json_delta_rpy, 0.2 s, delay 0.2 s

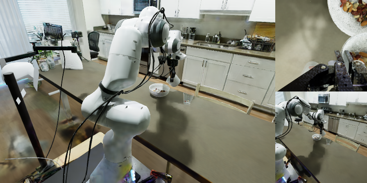R 669 162 166, 1 -3 -100, 76 65 -1, 8. Camera -276 -360 640, 65 59 -48, 67 -74 0

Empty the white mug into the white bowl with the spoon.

{"arm": {"position": {"x": 0.0, "y": 8.4, "z": -7.0}, "rotation": {"roll": -6.6, "pitch": -5.2, "yaw": 0.2}, "grip": 0.00}}
